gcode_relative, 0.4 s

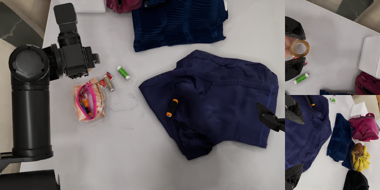R 385 -335 183, 80 22 -55, 26 -96 1, 92. L 613 151 124, 39 0 -92, 0 -100 0, 42. Camera 200 59 958, 31 -7 -95, -21 -98 0

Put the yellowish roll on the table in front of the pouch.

T2 G91 G1 X-22.2 Y-1.2 Z2.6 A0.3 B-1.5 C-1.7 S0.0
